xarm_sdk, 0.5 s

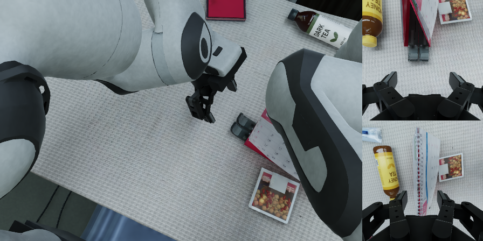R 455 -159 228, 0 0 -100, -99 17 0, 50. L 471 22 97, -8 -44 -89, -99 17 1, 85. Camera 128 -34 885, 32 14 -94, 41 -91 0
right.set_servo_cartesian([455.3, -158.6, 228.5, -179.9, 0.1, -99.9])
right.set_gripper_position(500)
left.set_servo_cartesian([471.1, 21.8, 97.3, 179.4, -26.6, -99.5])
left.set_gripper_position(849)

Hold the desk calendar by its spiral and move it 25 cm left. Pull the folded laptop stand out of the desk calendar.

right.set_servo_cartesian([455.2, -159.2, 228.4, -179.9, 0.1, -99.9])
left.set_servo_cartesian([472.1, 6.3, 83.6, 179.7, -26.9, -99.6])
